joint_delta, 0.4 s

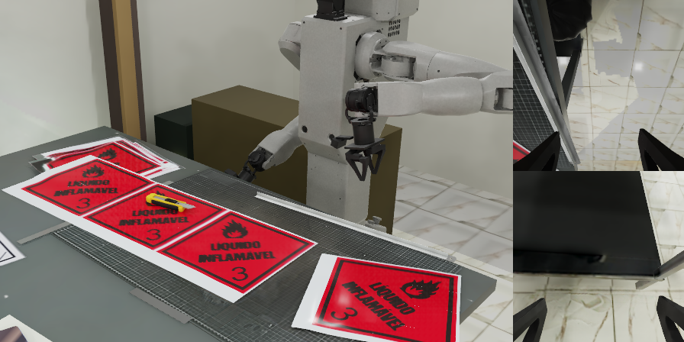R joints 46 -5 -6 119 2 -22 0, 302 -299 -228, 78 -10 -62, 0 -99 16, 90. L joints 89 86 -92 -131 -17 45 99, 383 373 127, 0 20 -98, -100 -1 0, 62. Torso joints -177. Base. Head 0 29. Camera 1782 1272 851, -66 -63 -40, -69 72 0

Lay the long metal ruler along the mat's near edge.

R500500500500500500500499 L500500500500500500500499 B519495499
